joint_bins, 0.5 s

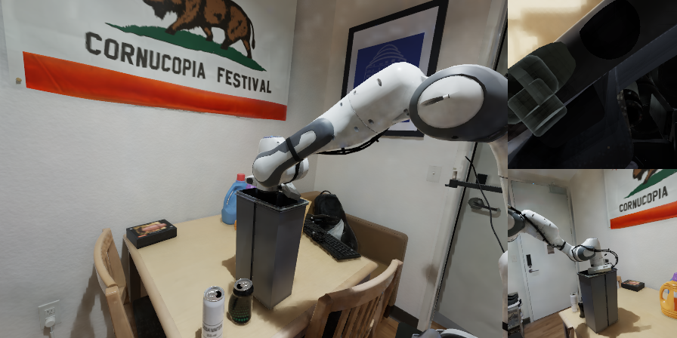R joints 12 19 -22 -110 2 130 -56, 623 -114 215, 4 -9 -100, -70 71 -9, 59. Camera 194 502 569, 62 -76 -17, -76 -64 7

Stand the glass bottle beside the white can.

127 128 129 128 128 128 128 177
